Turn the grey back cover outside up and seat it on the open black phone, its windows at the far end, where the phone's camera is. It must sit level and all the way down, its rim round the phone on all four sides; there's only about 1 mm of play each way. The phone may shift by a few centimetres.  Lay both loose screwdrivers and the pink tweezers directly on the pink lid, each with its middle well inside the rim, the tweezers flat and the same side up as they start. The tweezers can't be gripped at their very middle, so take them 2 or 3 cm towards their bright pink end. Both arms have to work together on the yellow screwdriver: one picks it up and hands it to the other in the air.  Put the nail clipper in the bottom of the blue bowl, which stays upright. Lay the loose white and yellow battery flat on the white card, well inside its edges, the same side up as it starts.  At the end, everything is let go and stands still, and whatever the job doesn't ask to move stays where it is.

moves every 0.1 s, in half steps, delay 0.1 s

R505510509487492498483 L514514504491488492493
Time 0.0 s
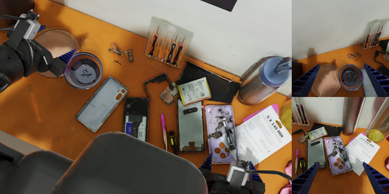C578 R566748264519559579598498478104e542687152 L456720338551559563579498439103e392695239

R510520516472482499483 L527530505481476488493
R515520533465472497465 L546540505475470481486
R519526538458468495473 L553544507471466478490
R524526540456468494461 L553548507469466477485
R524528540456468494474 L553548507469466477489
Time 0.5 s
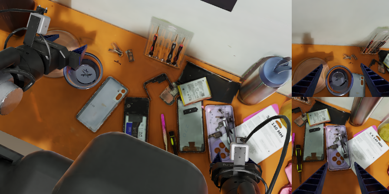C578 R569757269504583555600493503051e563697167 L464731340542566562591473468084e405704244

R521524535462472494469 L551548508470464481485
R519520530469476496481 L551546508471464484490
R510512518482488498490 L553546507471464489485e559522548
R507504508495498498500 L553550507468462492489e552514558
L553552507468462500485
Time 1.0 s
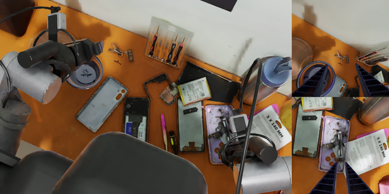C578 R573761274499593535598493520020e579702189 L475743343529578555590459511060e423712254

L556552508467462503489
L560550507466462505485e574494580
L553550507465462510489e566482587
L543544508470470512487
L540540505474472509492
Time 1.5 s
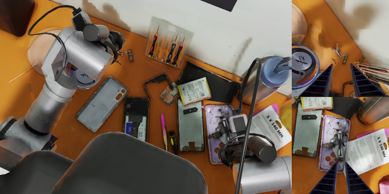C578 R572761274500594535598493520020e579702190 L485756345509592538582471550039e439712269

L522522503485484505500e526484538
Re509494501 L507506502496496501500e496492520
Re509494501 L496500501
hold
hold
